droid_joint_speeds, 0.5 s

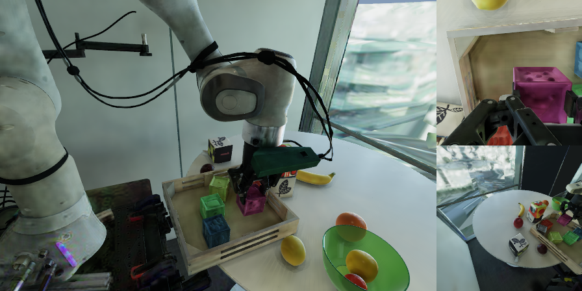R joints 3 3 -15 -147 4 149 -100, 434 -89 100, -2 1 -100, -100 6 2, 48. Camera 189 -450 480, 33 81 -48, 93 -36 2

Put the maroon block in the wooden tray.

[-0.01, 0.13, 0.02, 0.01, 0.11, 0.11, -0.13, 0.91]
